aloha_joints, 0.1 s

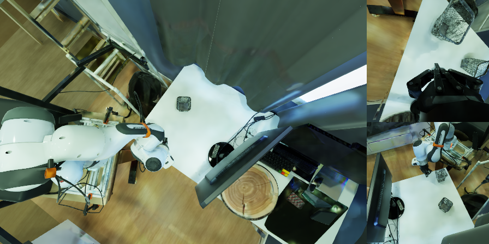R joints 47 13 -31 -145 55 153 -32, 433 135 129, 2 27 -96, -1 96 27, 0. Camera 543 128 1143, -2 16 -99, 99 13 0
[0.825, 0.235, -0.533, -2.539, 0.962, 2.674, -0.564, 0.00]

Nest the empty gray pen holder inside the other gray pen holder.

[0.924, 0.189, -0.587, -2.529, 0.743, 2.696, -0.297, 0.00]
